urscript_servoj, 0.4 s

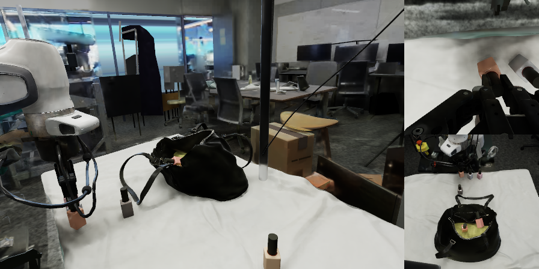R joints 13 -19 5 -167 2 148 15, 317 96 90, -1 -1 -100, 1 100 -1, 17. Camera 322 -468 395, 51 80 -32, 83 -55 -5
servoj([0.2308, -0.3289, 0.0793, -2.9190, 0.0410, 2.5881, 0.2613])
rq_move(204)

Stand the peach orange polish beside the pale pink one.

servoj([0.2312, -0.2784, 0.0622, -2.9510, 0.0503, 2.6914, 0.2276])
rq_move(254)
